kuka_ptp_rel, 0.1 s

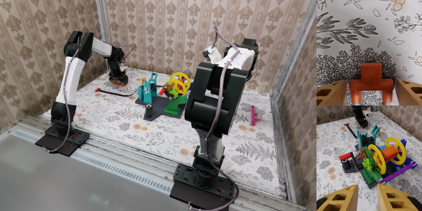R joints -9 65 62 -54 -59 -54, 267 -202 271, 41 79 -45, 89 -46 1, 21. L joints 2 130 98 -42 1 3, 492 333 13, 27 0 -96, 0 -100 0, 56. Camera -405 -304 598, 76 31 -58, 38 -92 0

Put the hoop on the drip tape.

R: GRIP(21.6)
L: GRIP(47.5)
